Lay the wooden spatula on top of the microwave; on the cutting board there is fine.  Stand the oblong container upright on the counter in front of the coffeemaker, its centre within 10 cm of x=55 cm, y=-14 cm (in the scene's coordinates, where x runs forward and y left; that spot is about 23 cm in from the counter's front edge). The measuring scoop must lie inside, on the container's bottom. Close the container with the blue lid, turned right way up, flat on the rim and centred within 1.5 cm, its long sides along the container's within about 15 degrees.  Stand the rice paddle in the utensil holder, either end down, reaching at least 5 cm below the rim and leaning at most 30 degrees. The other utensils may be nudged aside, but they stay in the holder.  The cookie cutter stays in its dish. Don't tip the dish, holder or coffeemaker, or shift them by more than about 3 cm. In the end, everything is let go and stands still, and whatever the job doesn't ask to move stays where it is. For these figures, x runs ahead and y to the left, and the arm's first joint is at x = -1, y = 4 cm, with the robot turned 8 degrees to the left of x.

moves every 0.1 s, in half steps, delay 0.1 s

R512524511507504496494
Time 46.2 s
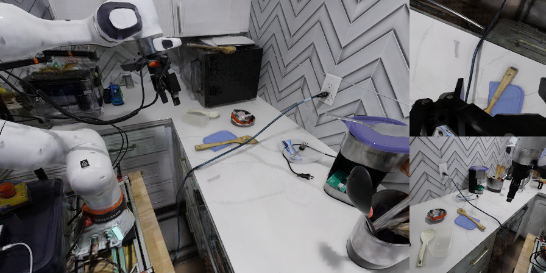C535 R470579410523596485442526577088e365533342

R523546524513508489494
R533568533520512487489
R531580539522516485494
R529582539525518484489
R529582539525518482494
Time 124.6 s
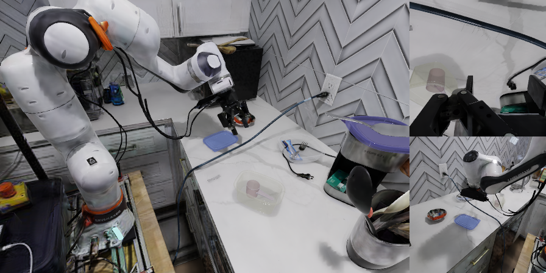C535 R534612419538585463575495566067e422516370

R463552557506516518500
R466552551506516518500
R470548546506516516500
R468548545506516516500
R472540536504512516500
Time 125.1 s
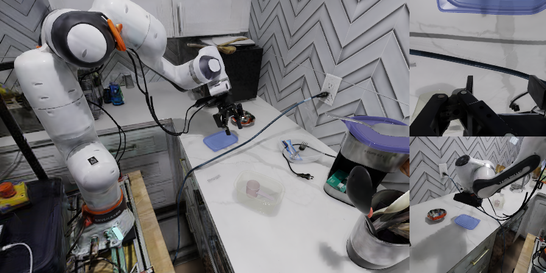C535 R530620428531588465580496560067e427518375

R474540530503510513500
R477540525501508513500
R478540523501508511500
R478538523501506511500
R480536522501506511500
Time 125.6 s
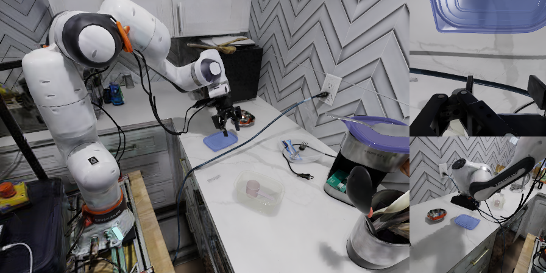C535 R529624431528589465581497558067e429519378

R482536522502506509500
R482536522502506509500
R482536522502506509500
R482530520502506509500
R485524519502504509500
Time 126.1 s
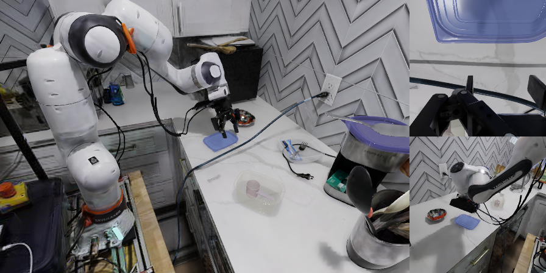C535 R528627432528589464582498558067e430519379

R486520515502504507500
R486518515502504507500
R484518513502504507500
R484518513502504509500
R487516509502504507500
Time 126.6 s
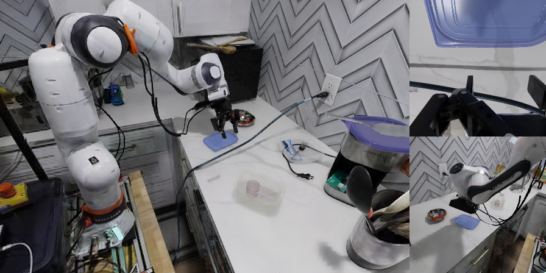C535 R527628434526590465582498557067e431519380

R493510504501504504500
R498504500
hold
hold
R499496498
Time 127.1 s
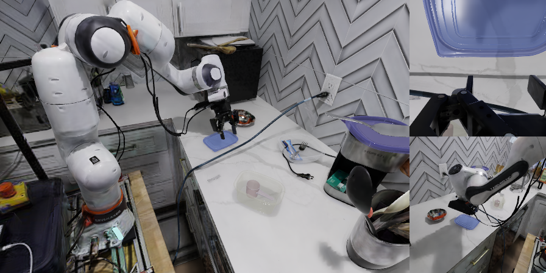C535 R526630435524591465583499556067e432520381

R497498497
R497498497
hold
hold
hold
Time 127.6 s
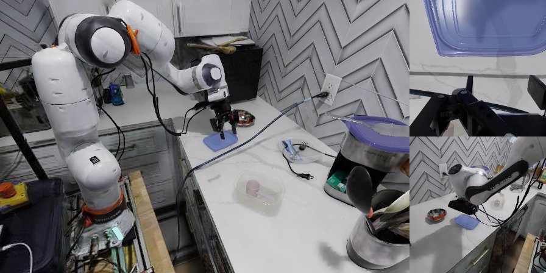C535 R526630434524591465583500556067e432520382

hold
R507518487
R514540477
R519560468
R524576465500500500500
R522574472
R520566480
R517544490
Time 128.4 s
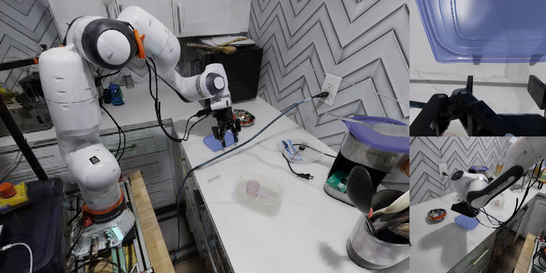C535 R528640430521591464584503554067e435521383

R514526493501496494500
R512512495501496494500
R512506495501496494500
R505506505501496494500
R498506514501496494500
